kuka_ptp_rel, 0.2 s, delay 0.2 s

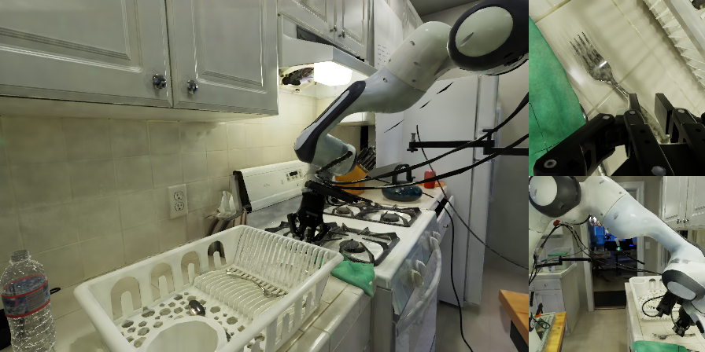R joints -16 37 -7 -98 41 118 5, 617 -132 66, 6 55 -83, 78 50 38, 22. Camera 397 534 385, 44 -88 -15, -89 -45 -3

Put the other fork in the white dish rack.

PTP_REL {A1 -0.15, A2 -0.41, A3 0.75, A4 -1.28, A5 -0.56, A6 2.82, A7 -7.44}
GRIP(22.0)
